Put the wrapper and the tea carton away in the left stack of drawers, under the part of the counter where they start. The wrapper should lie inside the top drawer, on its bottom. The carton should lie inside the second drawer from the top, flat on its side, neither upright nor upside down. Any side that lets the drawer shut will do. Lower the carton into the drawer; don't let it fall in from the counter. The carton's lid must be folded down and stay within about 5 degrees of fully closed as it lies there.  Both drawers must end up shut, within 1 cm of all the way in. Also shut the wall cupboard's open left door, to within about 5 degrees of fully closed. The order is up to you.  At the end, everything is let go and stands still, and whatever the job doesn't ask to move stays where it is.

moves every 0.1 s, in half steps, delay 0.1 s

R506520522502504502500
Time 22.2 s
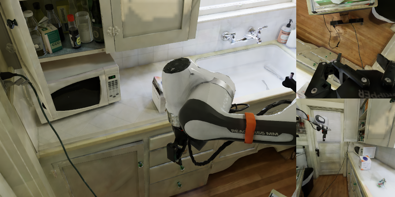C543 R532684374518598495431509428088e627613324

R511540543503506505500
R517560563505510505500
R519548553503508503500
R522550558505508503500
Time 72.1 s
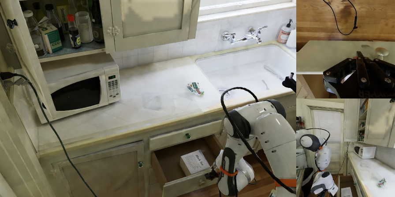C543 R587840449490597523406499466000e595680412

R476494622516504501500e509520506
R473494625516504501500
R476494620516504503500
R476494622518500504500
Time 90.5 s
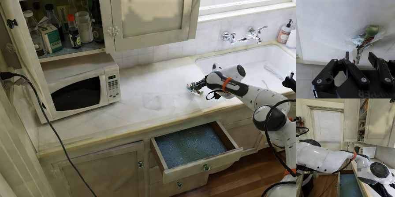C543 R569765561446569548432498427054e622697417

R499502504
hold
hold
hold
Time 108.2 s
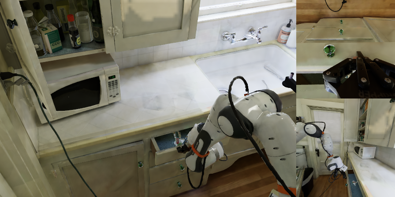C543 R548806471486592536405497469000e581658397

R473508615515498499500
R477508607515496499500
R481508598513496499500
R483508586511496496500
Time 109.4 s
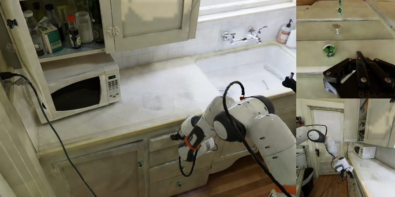C543 R541806492483588544405497469000e580668402

R500506539505496495500
R501506533503496495500
R504506529503496495500
R504506528503496495500
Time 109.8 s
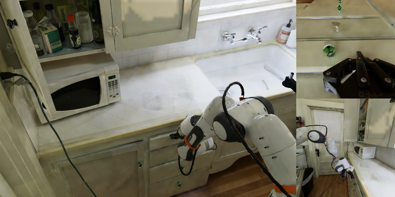C543 R540806493482588545405497469000e580669402

R505506526503496495500
R503506525503498495500
R501502525
R499498522
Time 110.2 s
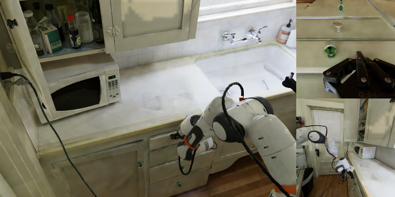C543 R541808494484588544405498468000e580669402

R497496522
R497496522
R497496522
R497496522
R497496522
R497494522
R497494522
R497494522
R500462490497496495500
R503430456490494492500
R502398423484488488500
R499374389478484487500
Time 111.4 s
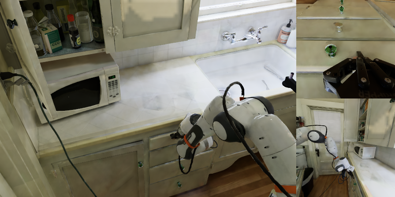C543 R541803493484589543406499467000e581665401

R503400394480486489514
R491402383484478488507
R480406377491470486500
R456406374496460483504
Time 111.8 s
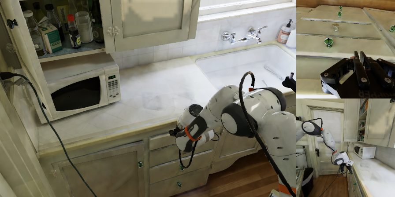C543 R537788483484592536409501459007e582650393

R440400372500454482508
R433396377504452482514
R435396384508450481508
R440398389508450481514
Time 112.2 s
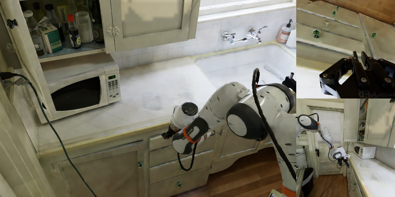C543 R523774469481592535421507439024e582639382

R444400392508450481507
R443400394508450481513
R444400398510450482508
R444400398510450482514
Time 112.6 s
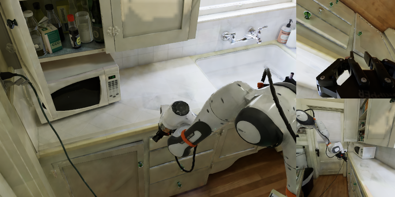C543 R509760456478591535440516422040e582630371

R444402400510450484508
R442404399510450484513
R438406401510450484507
R433408402512450482512
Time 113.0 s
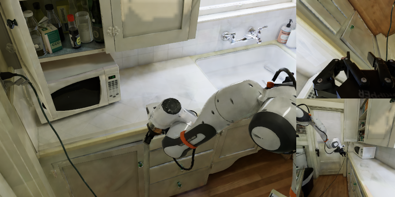C543 R496745444475591534462524410055e586624362

R428408407514452483506
R421410413517452485510
R415412418519452486505
R412416424521454486510
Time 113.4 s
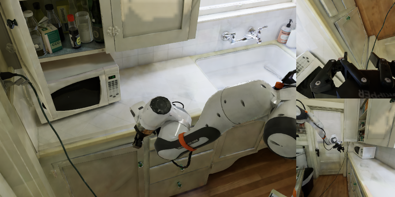C543 R482731431471589535486533406066e588621356

R407420427521454486505
R402424432525456489507
R398426435527456489500
R408436443526462491500
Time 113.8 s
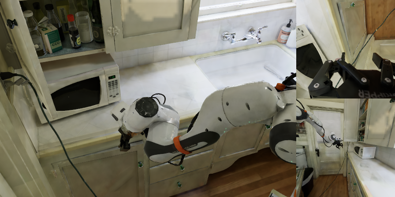C543 R466718420466586539508544410074e588621353

R414448453524466491500
R419460460522470493500
R442480475516480493500
R440482477515480495500
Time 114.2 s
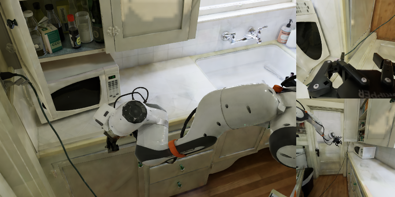C543 R454709414461582542522553418074e585621352

R432478475517478496500
R421470468521476496500
R437478472517482496500
R435478470517482496500
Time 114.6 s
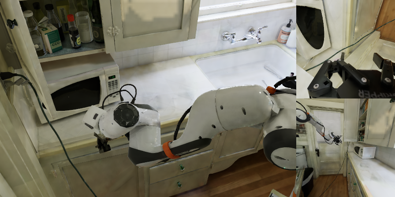C543 R445704410457578545530559425074e582623352

R429476468519478496500
R419470466523476497500
R437480472517482496500
R433480471517482496500
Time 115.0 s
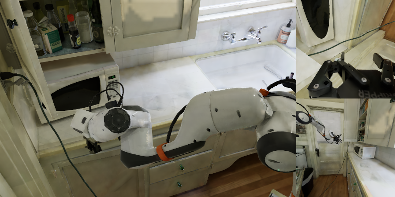C543 R436699406452574547537566434074e578626352

R427476470519480496500
R421472468523478497500e455528490
R435480471519482498500e459526489
R440482475517484498500
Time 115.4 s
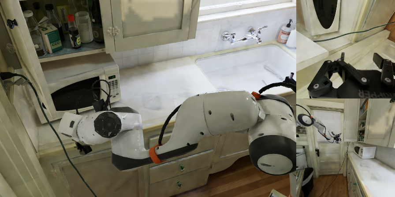C543 R426694402447570548542571443074e573628352

R447484480517486498500
R452484484515486497500
R458488485515488497500
R464492486513490497500
